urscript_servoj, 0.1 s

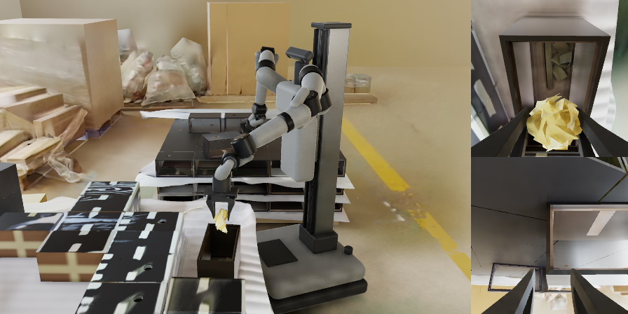R joints -36 112 -104 -106 -27 31 -6, -3 -602 95, 1 -60 -80, 100 2 0, 31. L joints -68 55 -68 -55 -16 -32 -64, 476 439 188, 3 6 -100, -91 41 0, 42. Camera 852 1648 851, -31 -89 -34, -94 33 0
servoj([-0.6272, 1.9623, -1.8123, -1.8582, -0.4770, 0.5464, -0.1023]) # right
rq_move(167) # right
servoj([-1.1830, 0.9530, -1.1828, -0.9540, -0.2740, -0.5653, -1.1253]) # left
rq_move(137) # left

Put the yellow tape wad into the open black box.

rq_move(166) # right
servoj([-1.1185, 0.9167, -1.1661, -0.9070, -0.3245, -0.5536, -1.0672]) # left
rq_move(151) # left
